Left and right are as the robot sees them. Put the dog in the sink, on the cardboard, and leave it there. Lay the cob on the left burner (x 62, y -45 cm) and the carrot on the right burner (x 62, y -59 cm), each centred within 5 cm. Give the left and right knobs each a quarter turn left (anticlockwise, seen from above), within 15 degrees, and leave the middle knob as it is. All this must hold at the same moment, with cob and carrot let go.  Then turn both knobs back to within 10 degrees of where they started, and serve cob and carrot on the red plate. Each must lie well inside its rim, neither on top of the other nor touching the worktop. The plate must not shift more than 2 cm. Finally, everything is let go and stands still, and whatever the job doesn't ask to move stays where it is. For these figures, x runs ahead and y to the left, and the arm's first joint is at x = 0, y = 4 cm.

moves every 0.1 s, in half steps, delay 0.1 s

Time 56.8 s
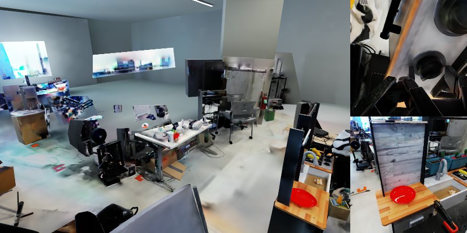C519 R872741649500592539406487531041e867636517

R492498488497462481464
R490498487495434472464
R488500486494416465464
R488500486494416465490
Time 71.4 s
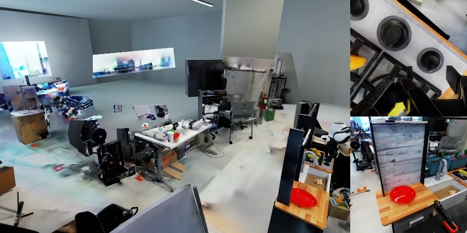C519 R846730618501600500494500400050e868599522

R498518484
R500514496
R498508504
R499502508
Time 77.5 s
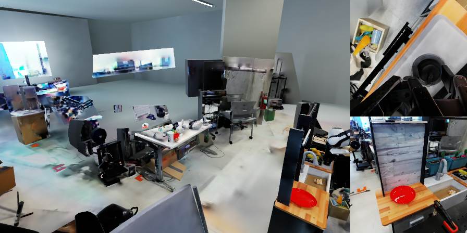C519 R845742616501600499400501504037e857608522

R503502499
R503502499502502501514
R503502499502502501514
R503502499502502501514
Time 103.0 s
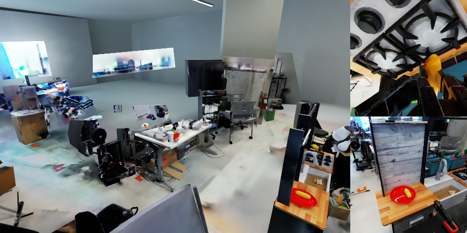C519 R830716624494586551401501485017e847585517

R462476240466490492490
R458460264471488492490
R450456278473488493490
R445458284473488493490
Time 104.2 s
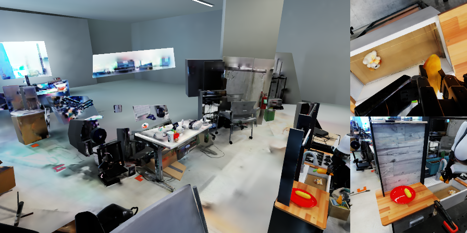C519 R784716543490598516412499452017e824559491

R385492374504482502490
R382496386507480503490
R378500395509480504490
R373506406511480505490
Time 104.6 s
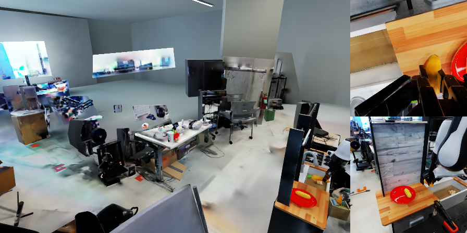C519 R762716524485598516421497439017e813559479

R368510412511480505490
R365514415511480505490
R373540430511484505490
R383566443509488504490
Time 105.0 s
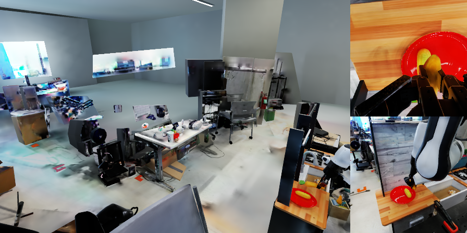C519 R739716507478596517432498427017e802564467

R422596475508496501490
R453616504
R481606524504506500490
R493588532502508501490
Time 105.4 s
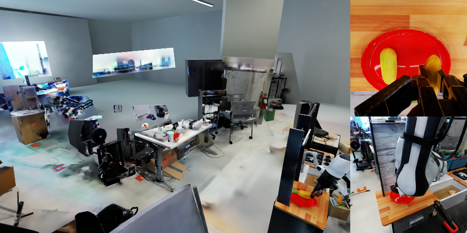C519 R726728499476595518438499422017e793576461

R498560530502510501490
R499536523502510501490
R501516518499510502490
R503502512499510502490
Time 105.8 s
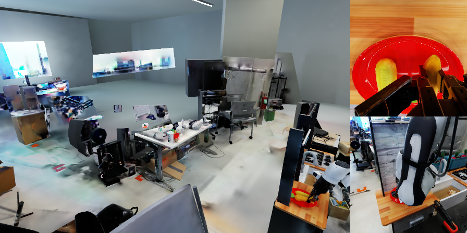C519 R724739501476595519438500422017e790586462

R508496512500510500490
R510494511500510500490
R511494509500510500490
R514496508500510500490
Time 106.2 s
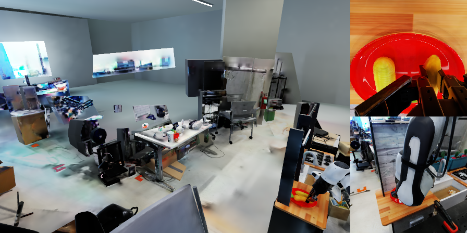C519 R723739502476595519438500421017e790588463

R514496508500508500490
R513496506
R513496501
R510496498
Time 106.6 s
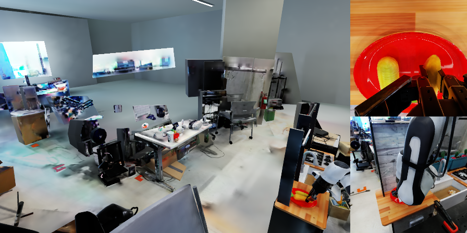C519 R724739504476595520435499424017e790588463

R507496494
R504494495
R502494496
R501494498
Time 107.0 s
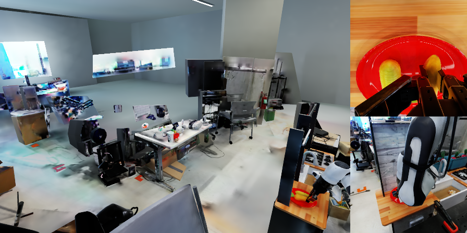C519 R725740503476595520435500424017e790587463

R501494498
R500494500
R500494500
hold
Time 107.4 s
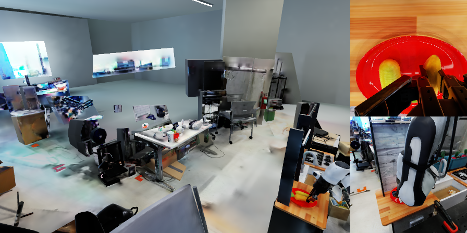C519 R725739503476595520435500424017e790587462

hold
hold
hold
hold
R500502500498500499531
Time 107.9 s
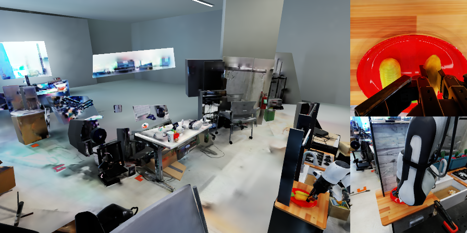C519 R725739503476595520435500424017e790587462

R500502500498500499531
R500502500498500499530
R500502500498500499521
R500502500498500499512
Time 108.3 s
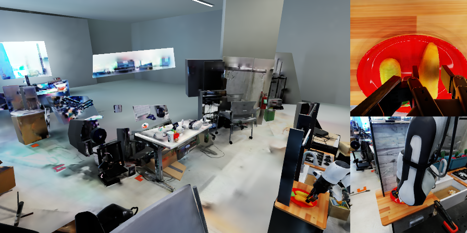C519 R725739503476595520435500424041e790587462

hold
hold
hold
hold
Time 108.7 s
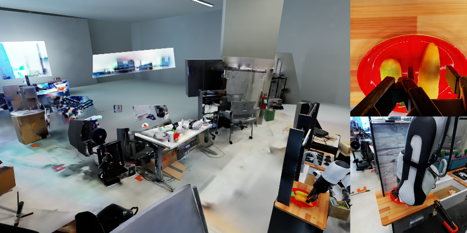C519 R725739503476595520434499425048e790587463

hold
hold
hold
hold
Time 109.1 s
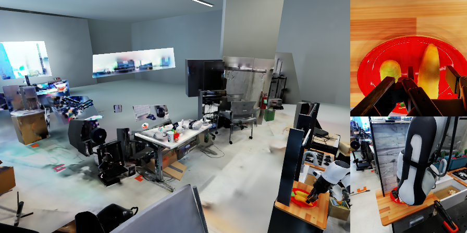C519 R725739503477595519434499425048e790586463

R501476498499498497500
R504452495498498495500
R510412491495498491500
R520378485491498490500
R535358474488500486519
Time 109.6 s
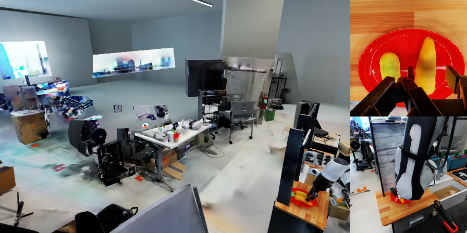C519 R724733503479596518434500425048e792581463

R549348467488500486519
R558366462488500486535
R561388459490498489526
R552430466494498493516
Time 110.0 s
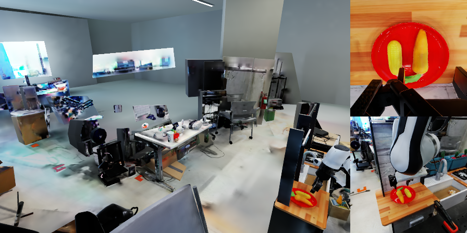C519 R727713500485598513434500425075e800564463

R540466478497498497507
R528492486
R519504491
R511506494
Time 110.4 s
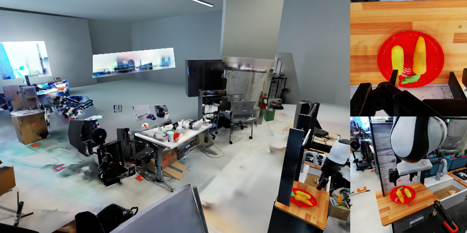C519 R731706497487599511435500424087e806556462

R508504497
R503502497
R500500500
hold
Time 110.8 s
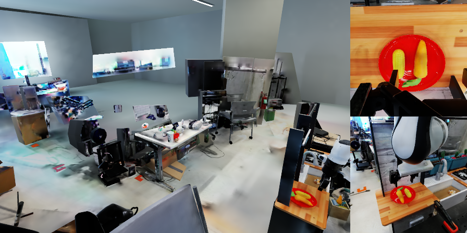C519 R733707497488599511435500424087e806556462

R497498501
hold
hold
hold
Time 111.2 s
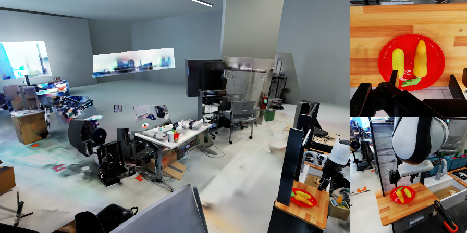C519 R732707497487599511435500424087e806556462

hold
hold
hold
hold
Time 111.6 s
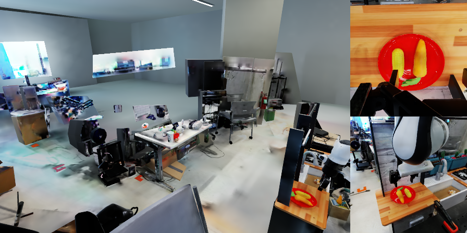C519 R732707497487598511435500424087e806556462

hold
hold
hold
hold
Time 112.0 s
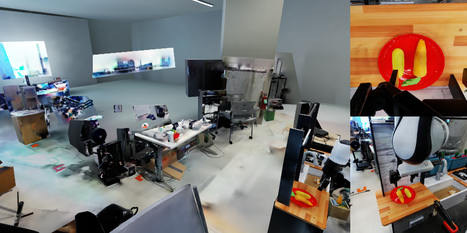C519 R732707497487598511435500424087e806556462

hold
hold
hold
hold
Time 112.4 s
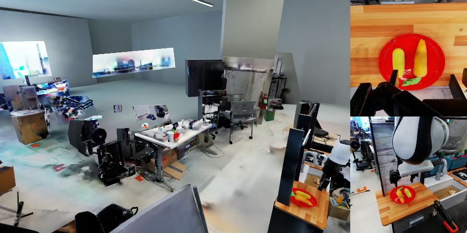C519 R732707497487598511435500424087e806556462

done
